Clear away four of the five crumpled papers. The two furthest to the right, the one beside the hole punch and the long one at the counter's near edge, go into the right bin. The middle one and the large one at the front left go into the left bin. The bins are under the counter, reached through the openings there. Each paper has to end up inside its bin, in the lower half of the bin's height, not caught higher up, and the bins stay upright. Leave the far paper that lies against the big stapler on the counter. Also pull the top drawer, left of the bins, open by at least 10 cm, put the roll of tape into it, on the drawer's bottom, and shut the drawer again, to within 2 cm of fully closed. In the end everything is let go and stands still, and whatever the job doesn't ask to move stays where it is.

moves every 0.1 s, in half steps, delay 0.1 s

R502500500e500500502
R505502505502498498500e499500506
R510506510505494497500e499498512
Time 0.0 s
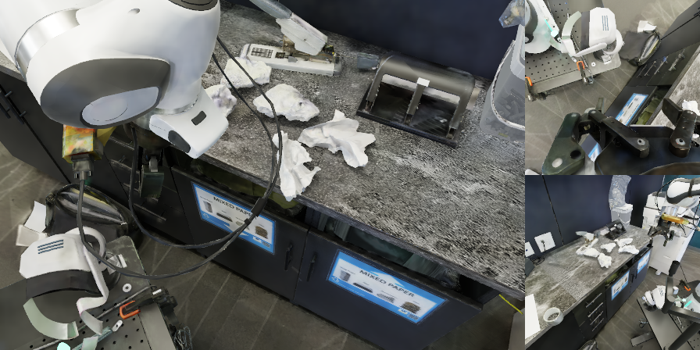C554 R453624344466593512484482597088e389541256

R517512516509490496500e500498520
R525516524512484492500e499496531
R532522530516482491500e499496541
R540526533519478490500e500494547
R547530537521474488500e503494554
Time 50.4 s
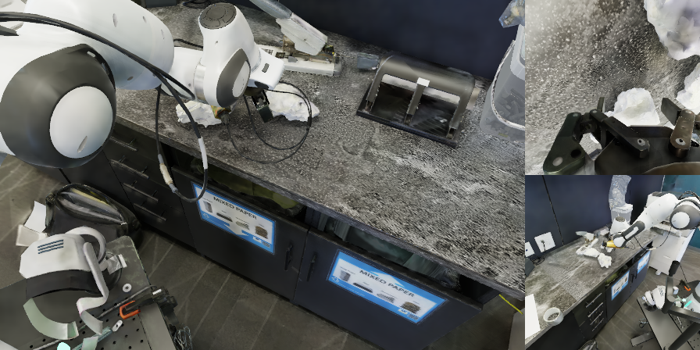C554 R504678433526592528469480593086e438565324

R508518520508500502500
R506512520508500502500
R504508517508500502500
R503502515510500502500
R501500513510500502500
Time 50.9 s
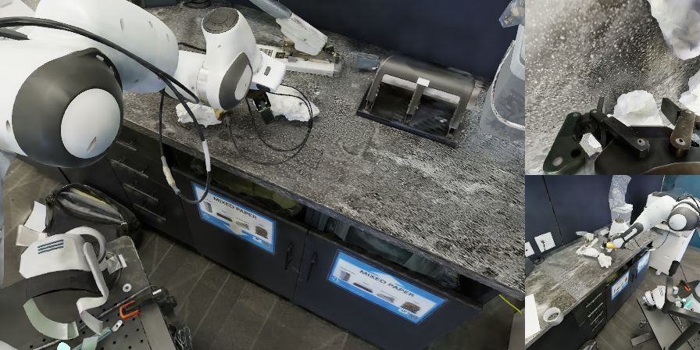C554 R505681434526592528469480593086e439568326

R502498511510500502500
R500500508506498501460
R499500504504498501460
R498500500502496500460
R498500500500498500460
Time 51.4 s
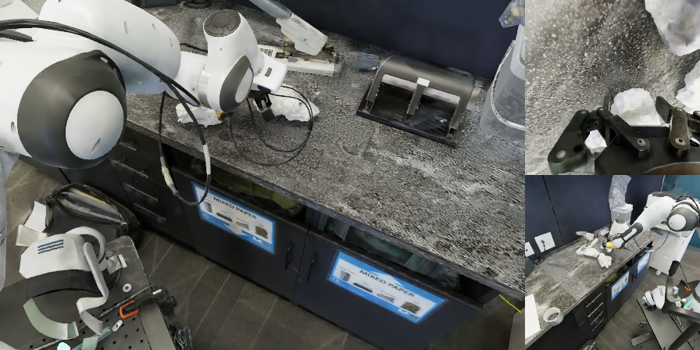C554 R505680436525591532470476592067e439568326

R498500498500498500460
R498500498500498500460
R498500498500500500460
R497500495500500500464
R497500495500500500464
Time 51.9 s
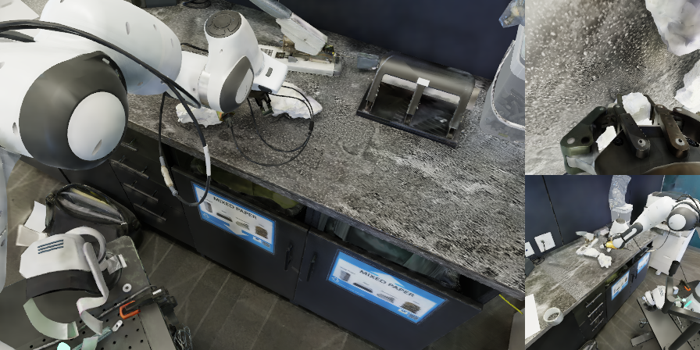C554 R505680436525591532469476592036e440568326

R497500495500500500464
R499500496
R499500496
R499500496
R499500496
R498500498
R498500498
R498500498
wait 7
R496464483
R493430468
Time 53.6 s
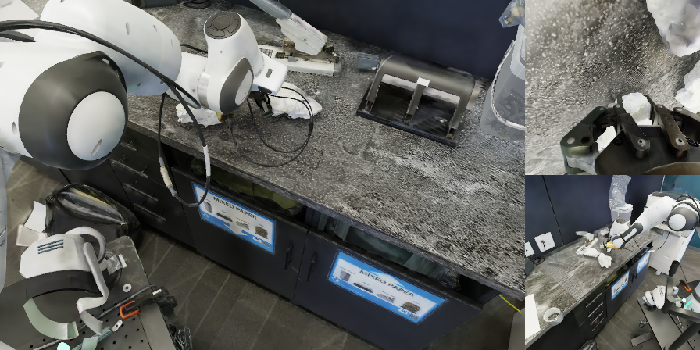C554 R505680436525591533469476592036e440567325

R494430470
R495442476
R498466483
R500486490
R501496494
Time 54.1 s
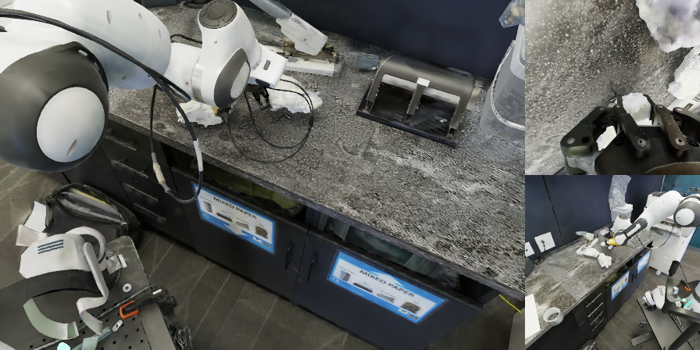C554 R504672433525591534469475591036e438562321

R504498499
R504494501
R505494503
R503492505
R503494507
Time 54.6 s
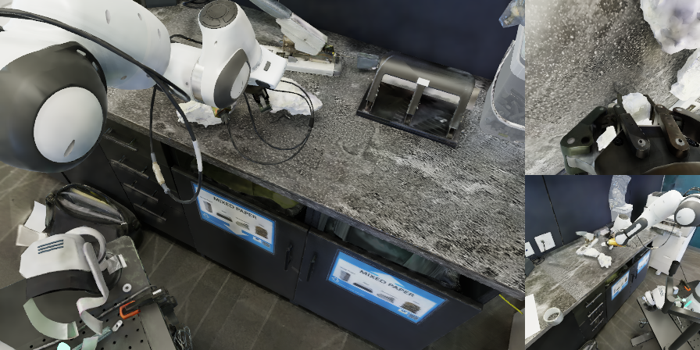C554 R504672431525591533469476592036e438561320

R501496506
R501500504
hold
hold
hold
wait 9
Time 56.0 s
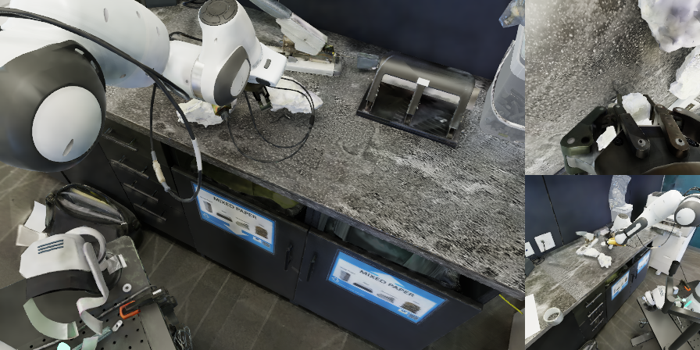C554 R504672432525591532469476592036e437561320

hold
R501498504
R501498504
hold
hold
hold
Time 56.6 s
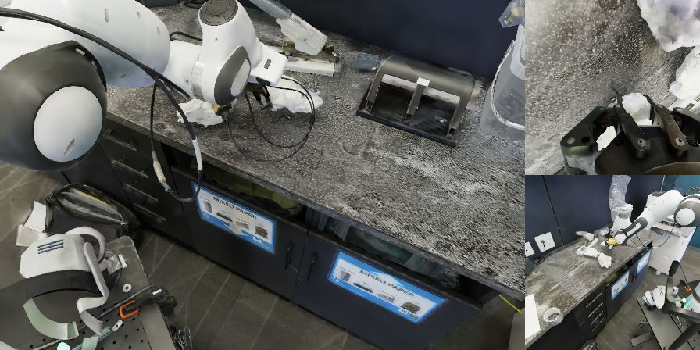C554 R504672432525591532469476592036e438561320

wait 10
R494502470502492500490
R488504442504484499490
R482504414509476498490
R480498414509480498490
R473490400509478496490
R465484396511474496490
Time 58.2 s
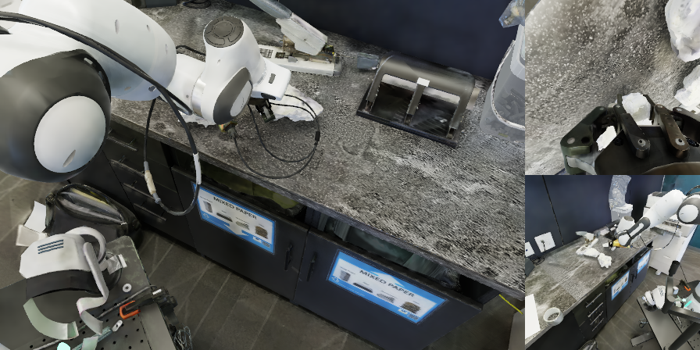C554 R504675425522590537461474588035e440559316

R459482389511472496490
R464482400509476496490
R468482395510476494490
R466484394510474492490
R466486386510472490490
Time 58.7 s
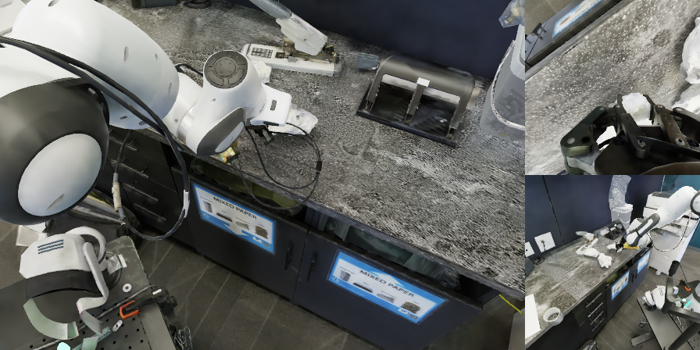C554 R500675411516588545449468580035e444553304

R475488400506478489490
R478490397506478489490
R477492399506478489490
R481490420506482489490
R482494412506480489490
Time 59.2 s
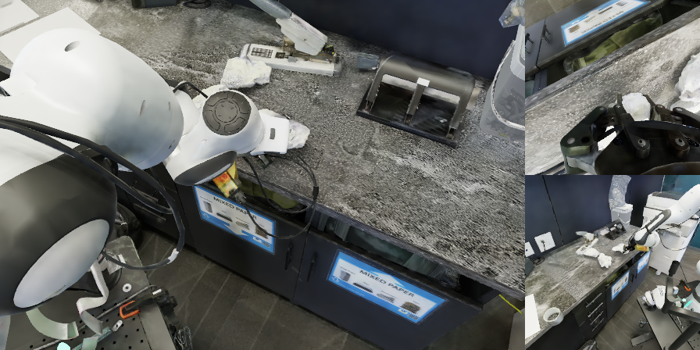C554 R496675395510585552437465570035e451550288

R486498431506484491490
R482500424508480492490
R481500418510478490490
R479500407512474490490
R482498422510478490490
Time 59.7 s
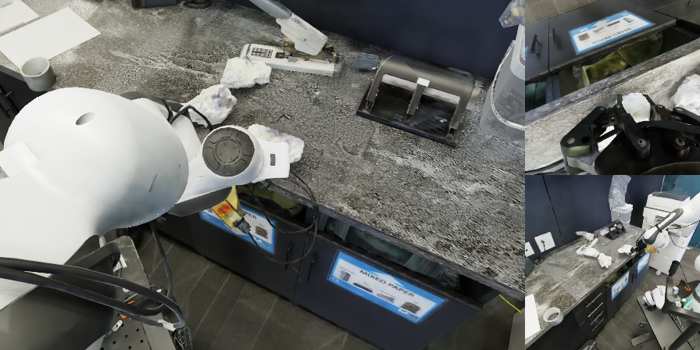C554 R493675381505583555429464561035e455549272

R482496422512476490490
R476494423514474491490
R472494414514472491490
R475494429512476492490
R473498427511474494490
